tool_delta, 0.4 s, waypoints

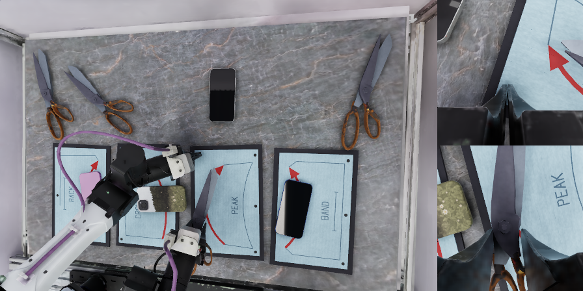R -170 610 -222, 16 67 73, 97 3 -24, 31. L -183 656 -46, 80 53 28, 33 0 -95, 0. Camera 681, -19 98 -3, 98 19 0

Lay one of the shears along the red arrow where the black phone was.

R478507522495503497482 L492503500500496498500
